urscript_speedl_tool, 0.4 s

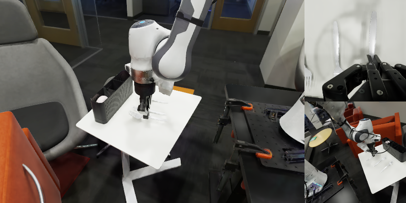R -13 485 540, 4 100 0, -22 1 -98, 8. Camera 532, 1 61 79, 100 -2 0

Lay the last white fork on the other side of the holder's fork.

speedl(in_tool([-0.011, 0.000, 0.020, -0.01, 0.00, 0.00]), a=5)
rq_move(254)
